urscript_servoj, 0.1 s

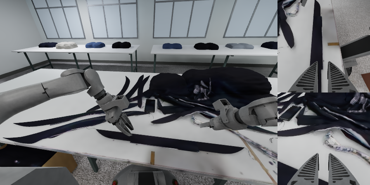R joints -109 -67 22 -125 95 -60 -31, 227 -349 75, 57 9 -82, 16 -99 0, 31. L joints 30 63 61 -118 -19 35 -71, 169 83 108, -10 -49 -87, -98 19 0, 30. Base. Camera -235 27 593, 85 1 -52, 0 -100 -2
servoj([-1.9011, -1.1607, 0.3860, -2.1791, 1.6577, -1.0500, -0.5334]) # right
rq_move(188) # right
servoj([0.5306, 1.0983, 1.0694, -2.0535, -0.3307, 0.6184, -1.2441]) # left
rq_move(192) # left
set_base([0.000, 0.000, 0.0000])

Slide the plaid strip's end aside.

rq_move(193) # left
set_base([0.009, 0.003, 0.0038])
